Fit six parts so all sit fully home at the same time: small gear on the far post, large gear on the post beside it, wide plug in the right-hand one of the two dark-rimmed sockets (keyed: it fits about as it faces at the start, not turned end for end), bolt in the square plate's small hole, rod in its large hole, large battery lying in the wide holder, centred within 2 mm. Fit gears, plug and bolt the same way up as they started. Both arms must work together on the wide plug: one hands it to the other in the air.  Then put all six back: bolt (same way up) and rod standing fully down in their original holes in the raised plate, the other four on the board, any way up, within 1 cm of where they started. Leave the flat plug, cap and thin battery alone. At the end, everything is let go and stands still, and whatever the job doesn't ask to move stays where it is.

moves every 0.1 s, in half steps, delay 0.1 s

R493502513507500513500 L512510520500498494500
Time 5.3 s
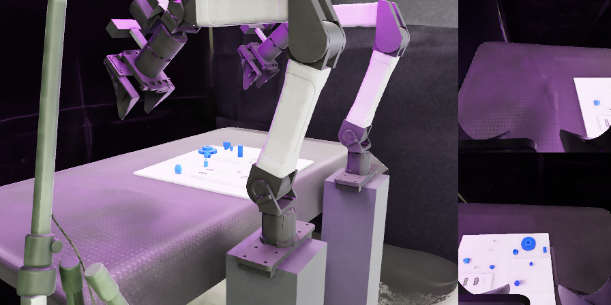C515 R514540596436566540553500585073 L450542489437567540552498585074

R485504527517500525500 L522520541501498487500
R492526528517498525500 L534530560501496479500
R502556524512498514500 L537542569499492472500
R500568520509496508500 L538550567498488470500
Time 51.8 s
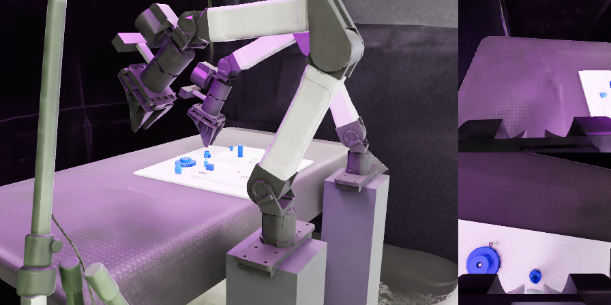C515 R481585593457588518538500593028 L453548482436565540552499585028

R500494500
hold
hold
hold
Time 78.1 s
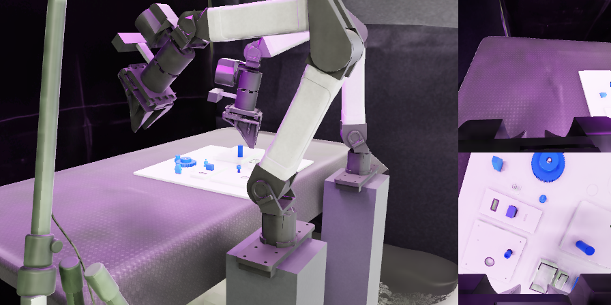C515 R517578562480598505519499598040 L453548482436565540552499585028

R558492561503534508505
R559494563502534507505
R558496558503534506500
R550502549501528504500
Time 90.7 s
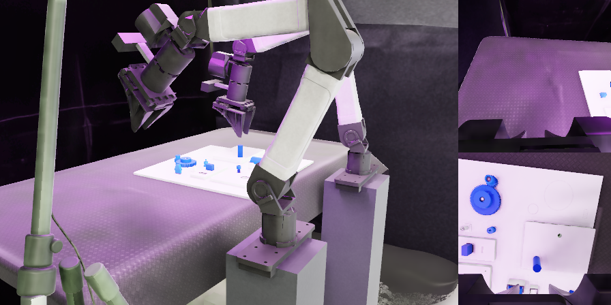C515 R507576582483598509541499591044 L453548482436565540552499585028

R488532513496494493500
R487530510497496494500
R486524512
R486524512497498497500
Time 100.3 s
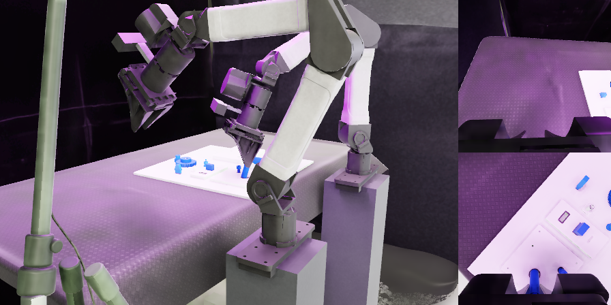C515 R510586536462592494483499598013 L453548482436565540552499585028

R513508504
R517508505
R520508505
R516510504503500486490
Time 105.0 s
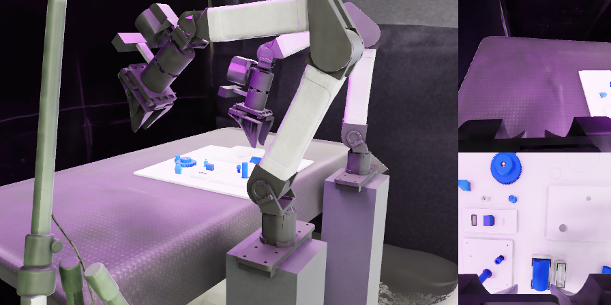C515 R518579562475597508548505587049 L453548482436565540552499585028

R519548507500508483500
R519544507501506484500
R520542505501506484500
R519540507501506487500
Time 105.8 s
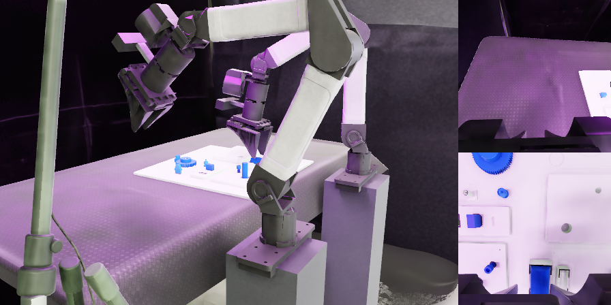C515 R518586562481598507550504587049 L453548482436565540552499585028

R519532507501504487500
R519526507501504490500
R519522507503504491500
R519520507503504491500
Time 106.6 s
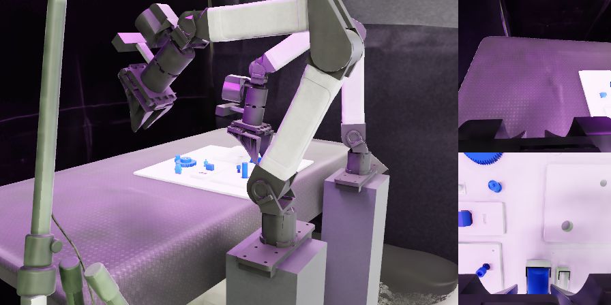C515 R520589562485599507550501586049 L453548482436565540552499585028

R503506503
hold
hold
hold
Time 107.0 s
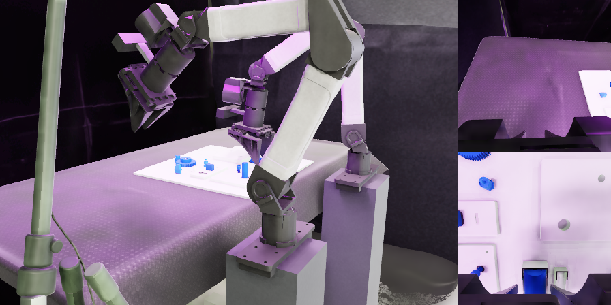C515 R521591563487599508552500586049 L453548482436565540552499585028

R500500500499500499470
R500500500499500499470
R500500500500500500483
R499498499499500501491
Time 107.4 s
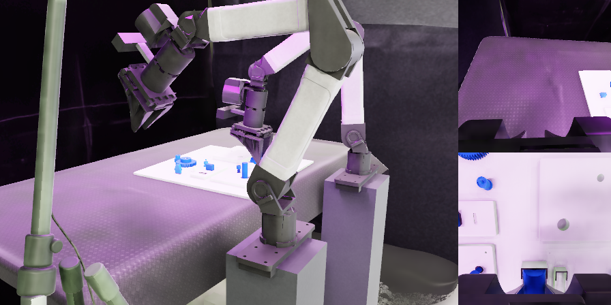C515 R521591563487599508552500586029 L453548482436565540552499585028

R500498497500500500491
R500498497500500500491
R499490499500500503490
R499482499
R499472499502498507490
R496464499502498510490
R493454499502498513490
R493450499503498514490
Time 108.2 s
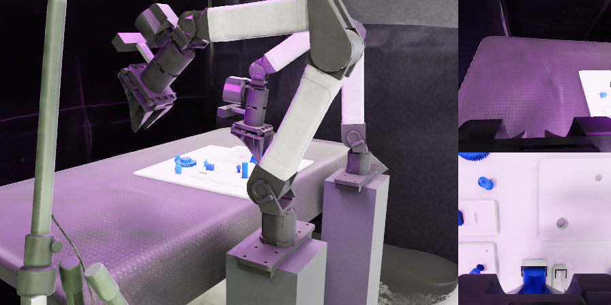C515 R521589563487599508552500585029 L453548482436565540552499585028

R490458502502498513490
R487468502503498511490
R487474502502498510490
R490474502502500507490
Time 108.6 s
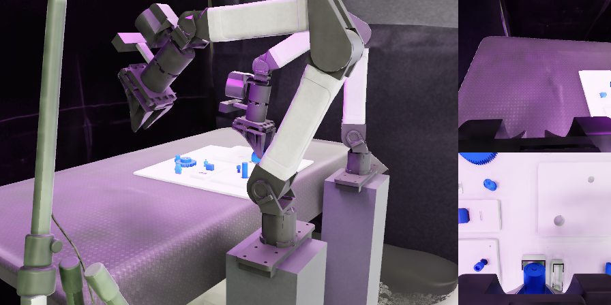C515 R522587563485598509552500585029 L453548482436565540552499585028

R490476502502498507490
R487474502502498510490
R487478502502498510490
R490484502502500507490
R494492500
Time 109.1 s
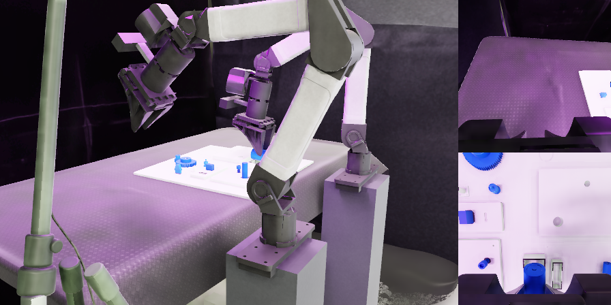C515 R521584563482598509552501585029 L453548482436565540552499585028

hold
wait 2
R507478510501500504490
R517456519504500510490
R531458543504500510490
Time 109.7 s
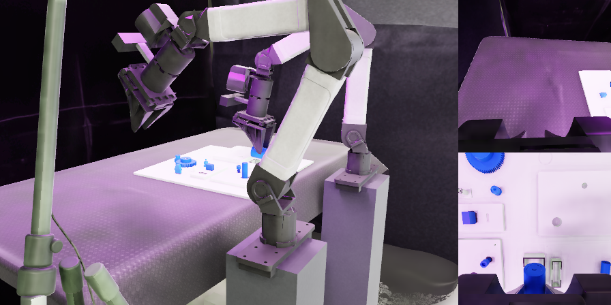C515 R522582564481598510553502585029 L453548482436565540552499585028

R538472562506498508490
R548492568506496500490
R555518564503492491490
R558536555500490489490
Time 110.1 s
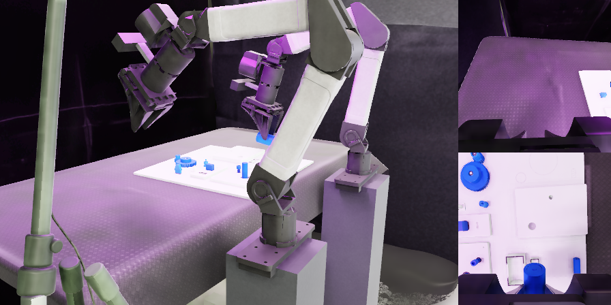C515 R526575575474596515556502583029 L453548482436565540552499585028

R550544540497488486490
R534554519494488486490
R520560505493490485490
R518562495491492483490
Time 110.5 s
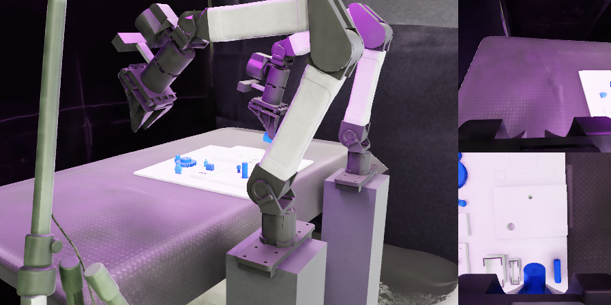C515 R531578583476596515554500584029 L453548482436565540552499585028

R521562493490494482490
R518554493490496485490
R518552493490498485490
R520552491491498486490
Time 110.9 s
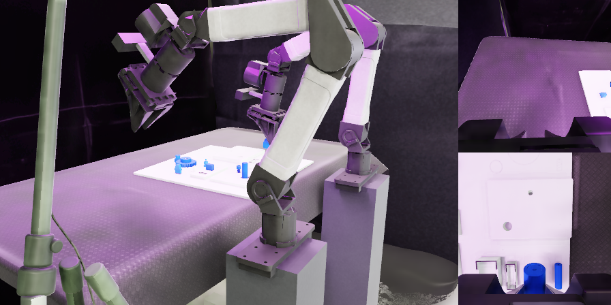C515 R532583583480597513553500585029 L453548482436565540552499585028

R518550490491498486490
R518550490491498486490
R518550490491498486490
R521546490491498486490
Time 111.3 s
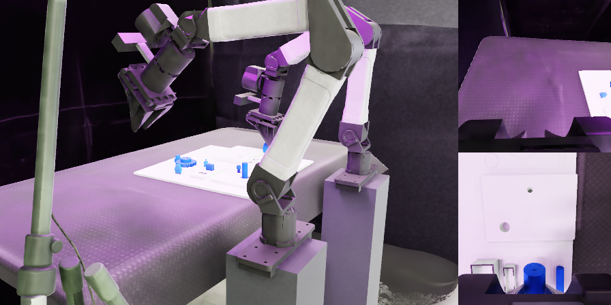C515 R531586583482598512553499585029 L453548482436565540552499585028

R521538490493498487490
R521534490493498490490
R520532491493498490490
R521532490493498490490
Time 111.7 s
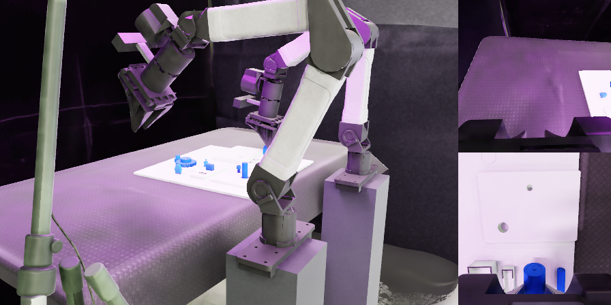C515 R531587583483598511553500585029 L453548482436565540552499585028

R520530488493498490490
R517524491494498492490
R507514496
R501506499
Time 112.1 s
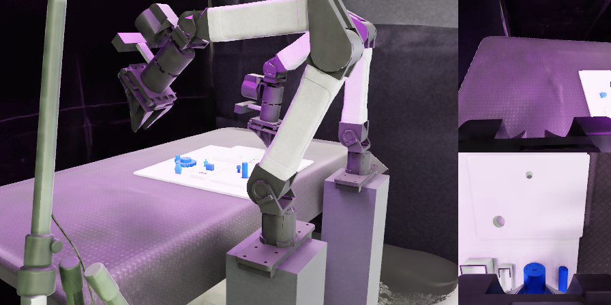C515 R534590582487599508552500585029 L453548482436565540552499585028

hold
hold
hold
R501502499500500500516
R501502499500500500516
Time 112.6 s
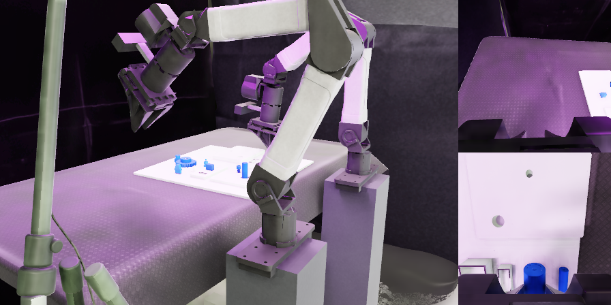C515 R534591582487599508552500586030 L453548482436565540552499585028

R501500499500500500512
hold
hold
hold
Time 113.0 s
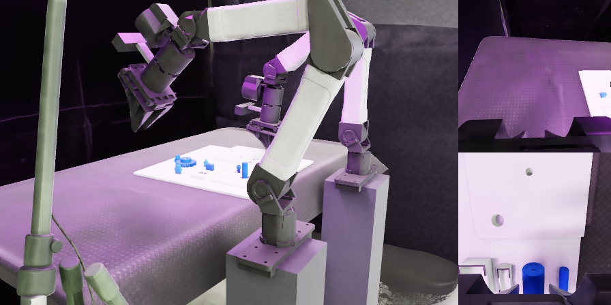C515 R534591581487599508552500586045 L453548482436565540552499585028

hold
R500474500503500506500
R500450500507500510500
R488416483510494515500
R473392471512486522500
R451402456512476522500
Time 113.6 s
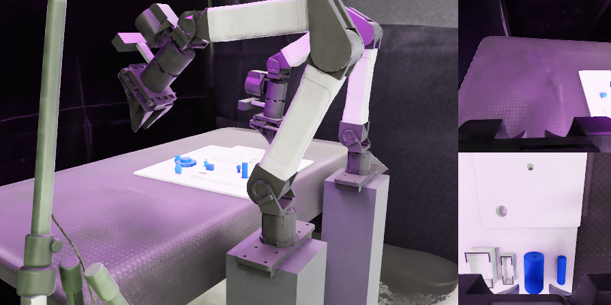C515 R536585579487599508550500586045 L453548482436565540552499585028

R441422446509472520500
R448444442504474513500
R452460437503474508500
R448468433503472508500
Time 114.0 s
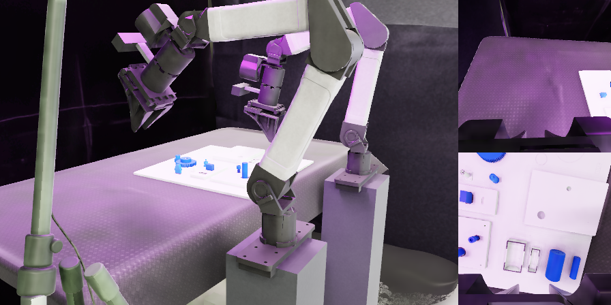C515 R529576570479598507534500594045 L453548482436565540552499585028

R451476439502476507500
R452482437501476504500
R451484433501474501500
R452484437503476503500
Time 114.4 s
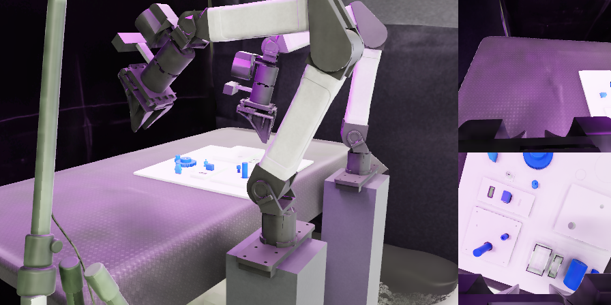C515 R522574557477597503514500599045 L453548482436565540552499585028

R451484436501476504500
R451484433500474503500
R454484436500476503500
R455494434503474500500
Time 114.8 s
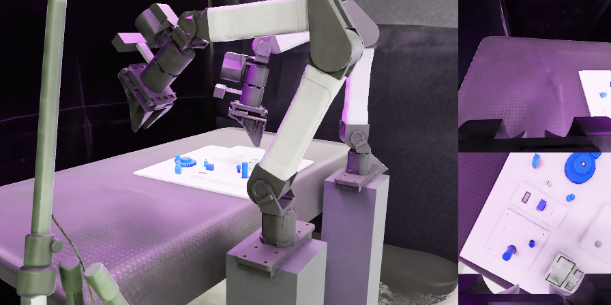C515 R516574547477597499500500600045 L453548482436565540552499585028

R455504434503472497500
R462504447501476499500
R473514468503484497500
R478520482501490496500
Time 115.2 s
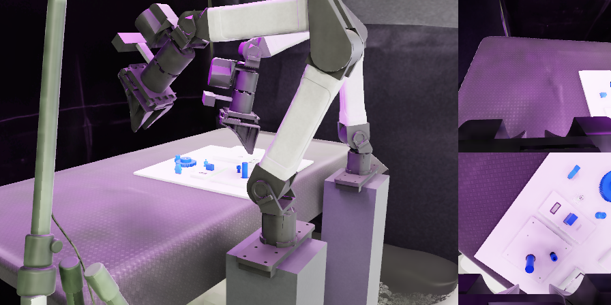C515 R512577538481598497486500599045 L453548482436565540552499585028

R479514488501494499500
R480514489501496499500
R480512489500496500500
R481508490
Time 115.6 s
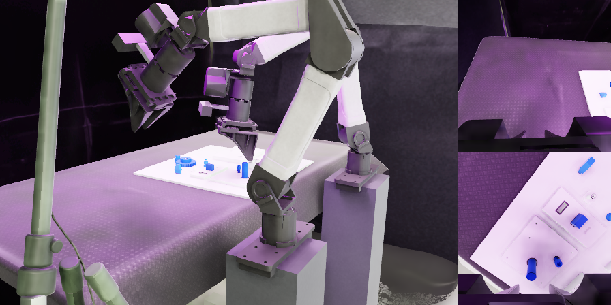C515 R511582537487599498484500599045 L453548482436565540552499585028

R481508490501498501500
R483508492501498501500
R483512492501498499500
R484512493
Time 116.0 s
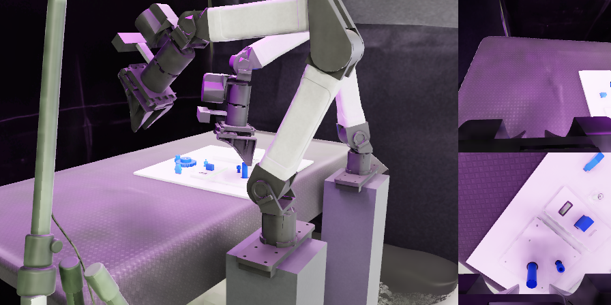C515 R511585537489599498484500599045 L453548482436565540552499585028

R483510492501498501500
R483508492501498501500
R487508493
R484504493
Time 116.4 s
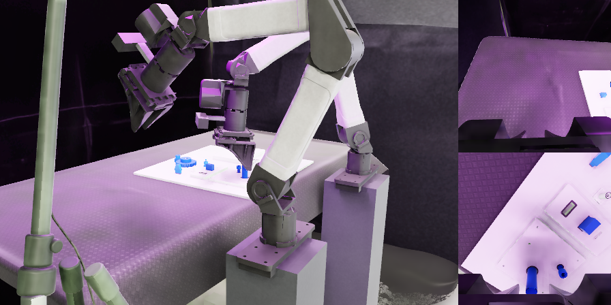C515 R511588537492600499484500599045 L453548482436565540552499585028

R484498493
R487496493
R487494493
R487494493
R486494495
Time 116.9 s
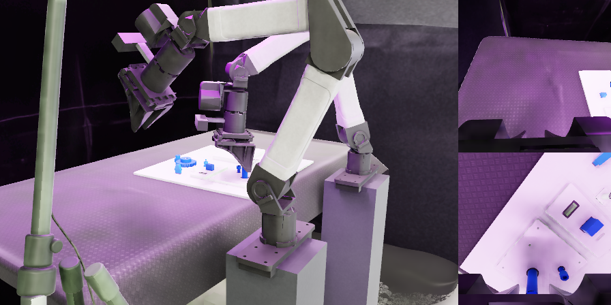C515 R511588536492600499484500599045 L453548482436565540552499585028

R489494497
R493496499
hold
hold
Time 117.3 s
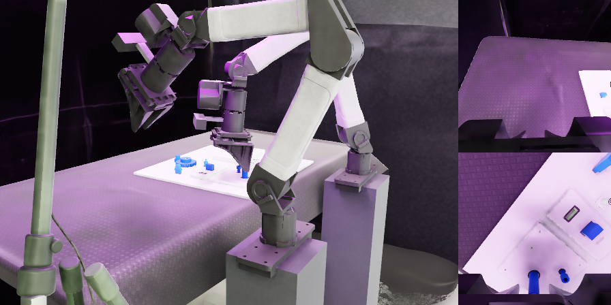C515 R509588536490600498483500599045 L453548482436565540552499585028

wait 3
R500500500500500500461
R500500500500500500461
R500500500500500500476
R500500500500500500493
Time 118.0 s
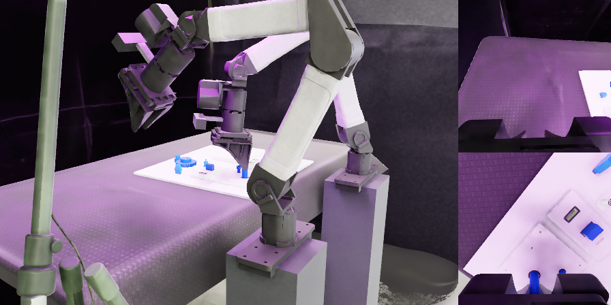C515 R509588536490600498483500599013 L453548482436565540552499585028

R499500501500500500493
R500500500500500500493
R500496500
R499490501
R499486501500500503490
R499482501
R499478501499500507490
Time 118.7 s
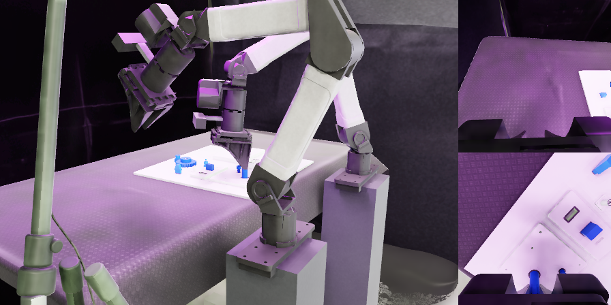C515 R509587536490600498483500599013 L453548482436565540552499585028

R499472501499500507490
R499474501499500507490
R499474501499500507490
R499474501499500507490
R499474501499500507490
R499474501499500507490
R499476501499500507490
R499480501499500507490
R499488501
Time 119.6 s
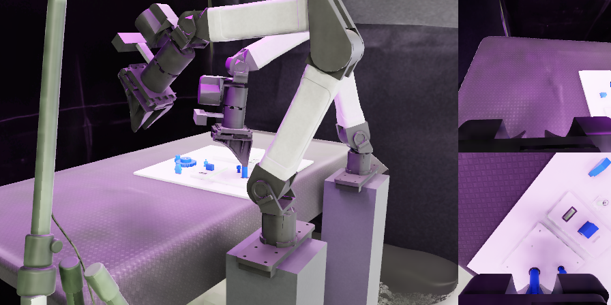C515 R509584535487599498483500599013 L453548482436565540552499585028

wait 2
R501504501
R503504500
hold
R503504500
R501504501
R503504500
R503504500
hold
R504476504499502504490
R507448507499502513490
R508436532499510518490
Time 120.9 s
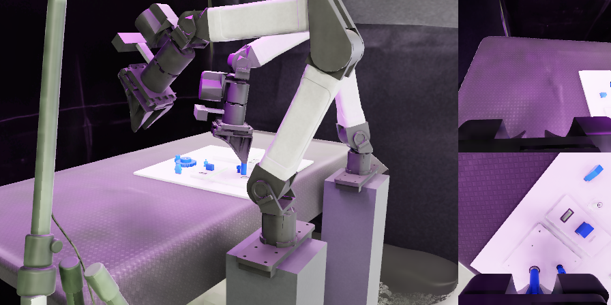C515 R509582535485599497483500599013 L453548482436565540552499585028

R505436555499518521490
R508456572500524517490
R513486582502528510490
R513504585503528508490
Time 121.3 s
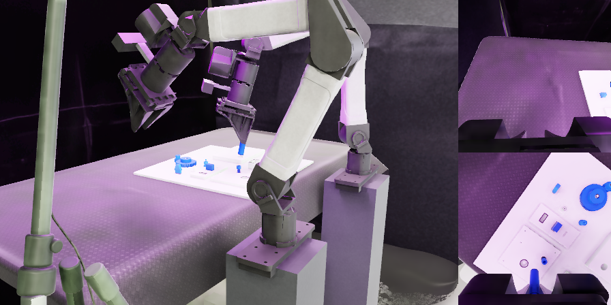C515 R508571543471596498492500600013 L453548482436565540552499585028

R510510585503528506490
R510508585503528506490
R507506585503528508490
R509506583503528508490
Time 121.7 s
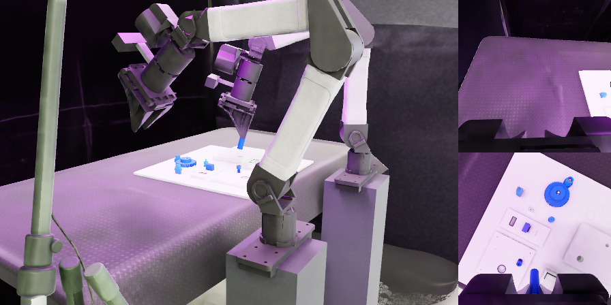C515 R507571559465593505511499599013 L453548482436565540552499585028

R511508583502528507490
R510510585500528508490
R511512580500528508490
R510524565497522503490
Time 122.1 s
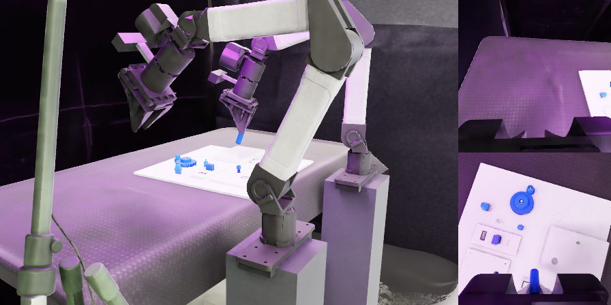C515 R507571575459590514529498596013 L453548482436565540552499585028

R509534545497516497490
R508542532496512496490
R509550525494510492490
R513552518491510489490
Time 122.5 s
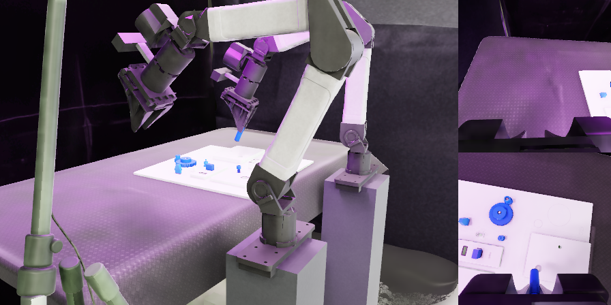C515 R506572582457589518536498593013 L453548482436565540552499585028

R511550508493506487490
R510546501493504487490
R508546497493502487490
R508548497491502489490
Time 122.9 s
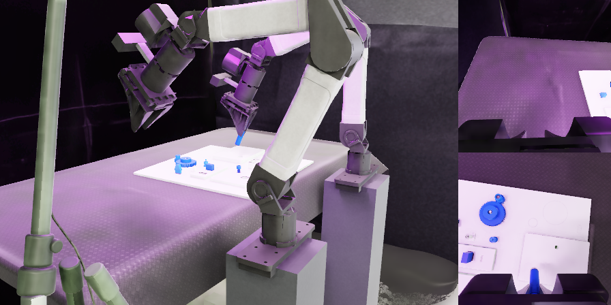C515 R506575584460590518538498592013 L453548482436565540552499585028

R508546497491502489490
R508546497493502487490
R511540497491502489490
R511534497493502490490
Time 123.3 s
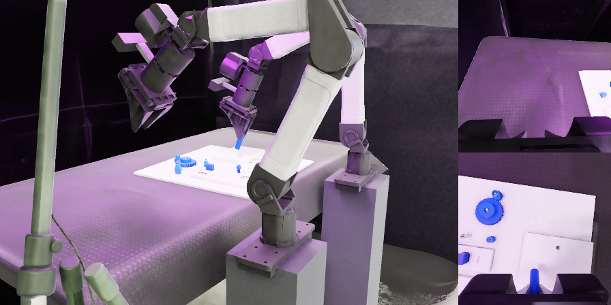C515 R506578584462591517538498592013 L453548482436565540552499585028

R508528497494502492490
R508528497494502492490
R508528497494502492490
R508526497494502494490
R508520497494502494490
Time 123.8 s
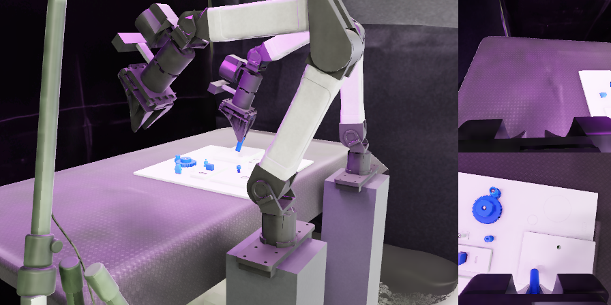C515 R506580584464592517538498592013 L453548482436565540552499585028

R507514496
R504508496
R503504497
R503502497
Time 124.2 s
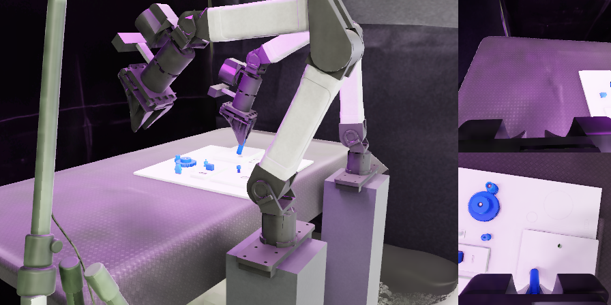C515 R507582584465592515538499592013 L453548482436565540552499585028

hold
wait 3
R500508497
R500514494499500496490
R499516496
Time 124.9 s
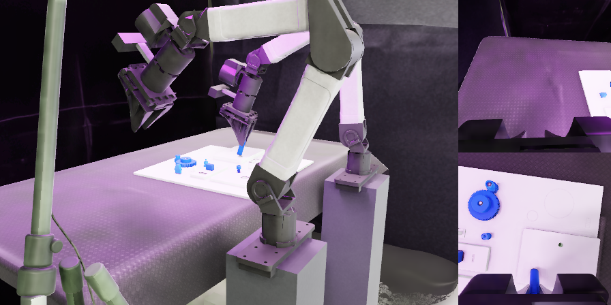C515 R508583584466593515539500592013 L453548482436565540552499585028

R497514497
R499508499
R500508497
R504506496
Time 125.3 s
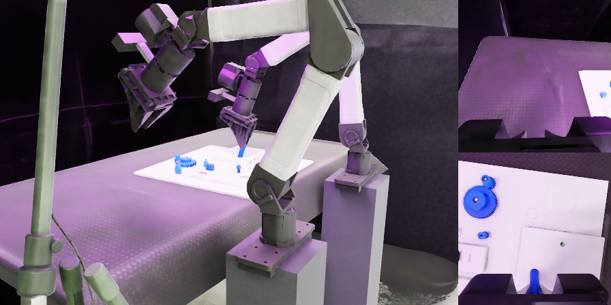C515 R508585583467593514539500592013 L453548482436565540552499585028

R508506494
R513506493
R515506493
R511508494497500489490
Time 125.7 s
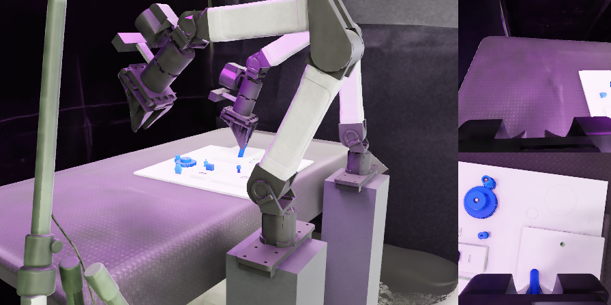C515 R508585583466593515539500592013 L453548482436565540552499585028

R507508496493500479490
R499508499490500473490
R493508502491498472490
R493510502492498476490
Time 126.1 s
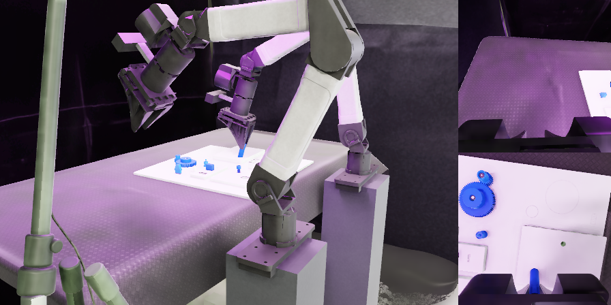C515 R508585584476597510539500592013 L453548482436565540552499585028

R492512503493498479490
R489514503494498480490
R489512503494498483490
R489510503497498489490
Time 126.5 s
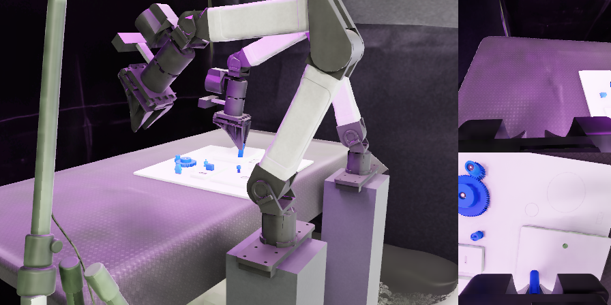C515 R507586584486599506539500592013 L453548482436565540552499585028

R492506503
R493502502
R493500502
R493500502
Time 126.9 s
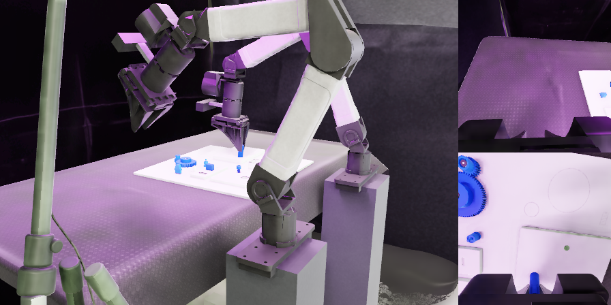C515 R507587584490599505539500592013 L453548482436565540552499585028

R493500502
R494500503
R496500501
hold
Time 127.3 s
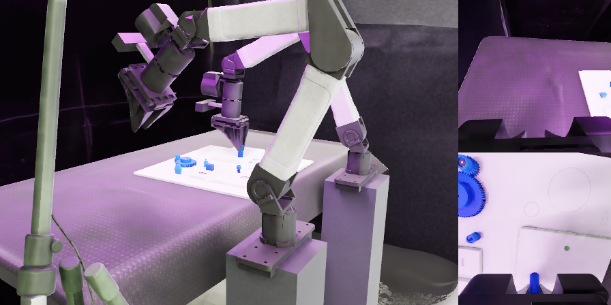C515 R507587584491599504539500592013 L453548482436565540552499585028

hold
R499500501501500501525
R499500501501500501525
R499500501501500501521
R497496503
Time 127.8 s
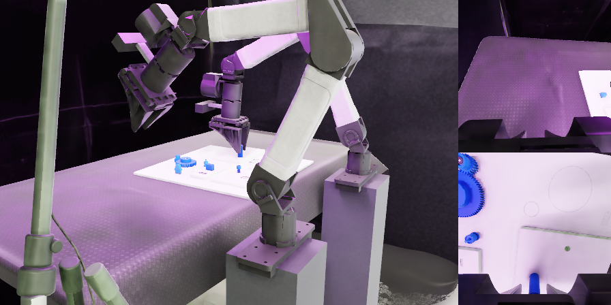C515 R507588584492600504539500592039 L453548482436565540552499585028

R497494503
R499494501
R499494501
R501470501503500508500
R501446501504500513500
R501422476507492518500
R499404452507484521500
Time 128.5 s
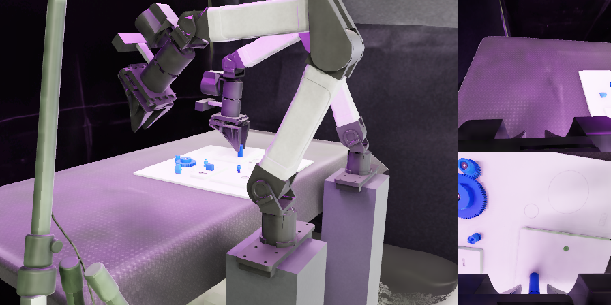C515 R506585584489599505539500592038 L453548482436565540552499585028

R501428426504476513500
R504464409500470506500
R507492407499470499500
R513500435499478499500
